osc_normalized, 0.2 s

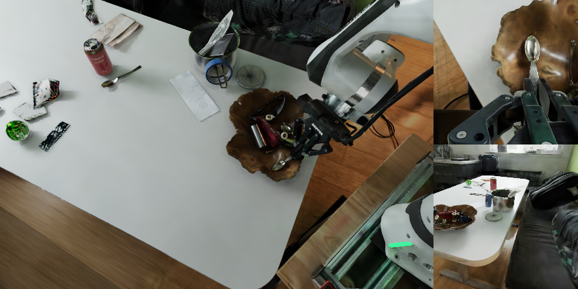R 326 52 59, 3 55 -83, 99 -15 -6, 13. Camera 205 448 803, 35 -29 -89, -65 -76 -1

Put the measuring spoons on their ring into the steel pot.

[-0.069, -0.027, 0.037, -0.013, 0.040, 0.000, 1.00]
